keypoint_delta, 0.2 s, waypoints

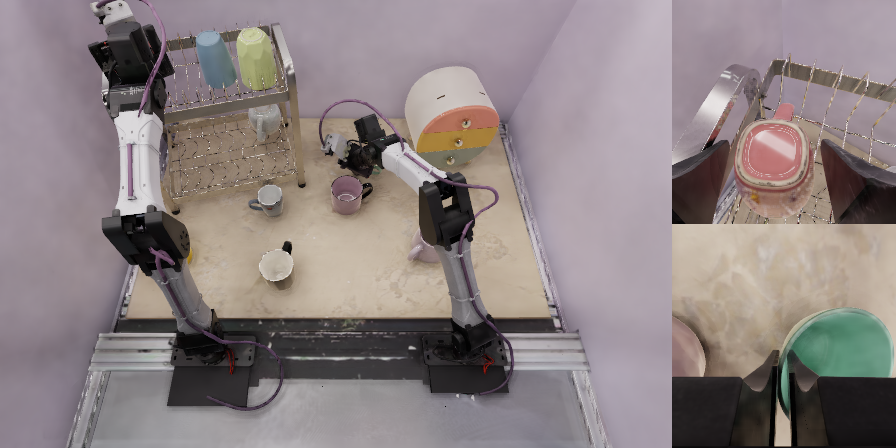R 65 913 694, -43 82 39, 30 -28 91, 6. L -442 549 707, -54 21 82, 83 0 55, 76. Camera 954, 1 87 49, 100 -1 0

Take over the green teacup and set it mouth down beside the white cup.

R500492493504501500501505489 L521486460505501502497501498
